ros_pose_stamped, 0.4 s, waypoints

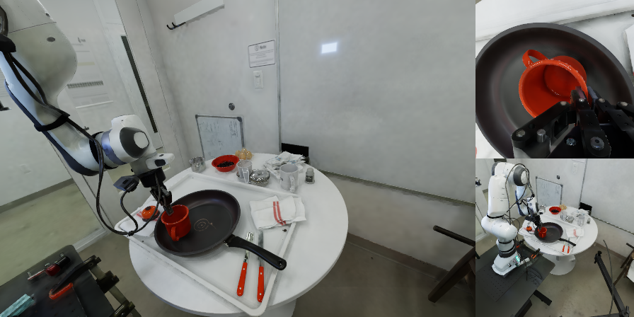R 436 68 104, -4 -23 -97, 8 97 -23, 8. Camera 208 -462 517, 70 56 -44, 56 -81 -14
pose: {position: {x: 0.4363, y: 0.0680, z: 0.1038}, orientation: {x: -0.041, y: -0.992, z: 0.114, w: 0.015}}
gripper: {position: 0.0075}

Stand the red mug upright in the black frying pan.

pose: {position: {x: 0.4497, y: 0.0629, z: 0.0823}, orientation: {x: -0.046, y: -0.992, z: 0.120, w: 0.009}}
gripper: {position: 0.0005}
